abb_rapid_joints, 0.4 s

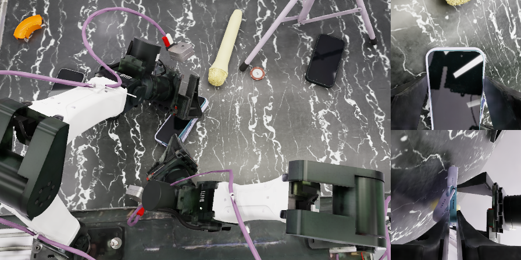R joints 80 116 56 13 45 -69, 219 82 43, 78 35 -51, 34 46 82, 8. L joints -27 105 58 -9 30 -7, 310 46 36, 20 -67 -71, -55 -68 49, 75. Camera -5 35 798, 32 -1 -95, -5 -100 -1
T_ROB_R: MoveAbsJ [79.8,116.0,56.2,13.5,45.0,-69.1], vmax, fine, tool0;
T_ROB_R: g_MoveTo 7.7;
T_ROB_L: MoveAbsJ [-27.1,105.3,58.4,-9.2,30.5,-6.9], vmax, fine, tool0;
T_ROB_L: g_MoveTo 75.2;

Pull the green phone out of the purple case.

T_ROB_R: MoveAbsJ [79.2,113.4,61.6,6.9,45.2,-70.3], vmax, fine, tool0;
T_ROB_R: g_MoveTo 0.0;
T_ROB_L: MoveAbsJ [-27.2,105.5,58.2,-9.1,30.4,-5.8], vmax, fine, tool0;
T_ROB_L: g_MoveTo 34.7;
